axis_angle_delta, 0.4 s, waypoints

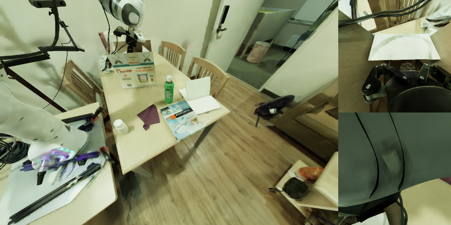R 468 403 189, -43 16 -89, 35 94 0, 88. Camera 342 -425 517, 32 53 -78, 86 -51 1

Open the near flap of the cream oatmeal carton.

position: -2.6 0.9 4.4; rotation: 0.44 -0.58 -0.69 0.4
